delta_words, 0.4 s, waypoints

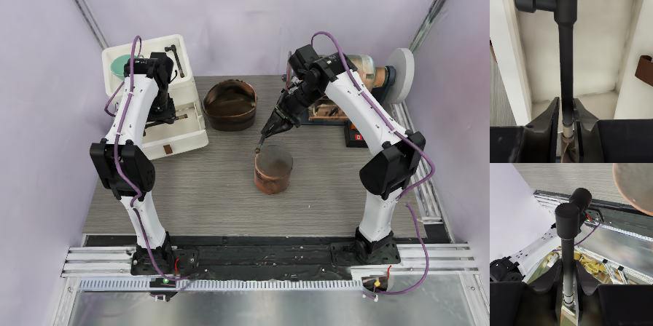R 36 640 459, -65 76 -8, 71 56 -42, 11. L -272 714 566, -32 94 15, -27 -24 93, 11. Camera 909, -3 87 49, 100 4 0

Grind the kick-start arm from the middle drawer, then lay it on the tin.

R left 3 down 30 away 8 tipaway 15 ccw 14 tipright 12 close 11 L left 2 up 4 tipaway 1 close 11
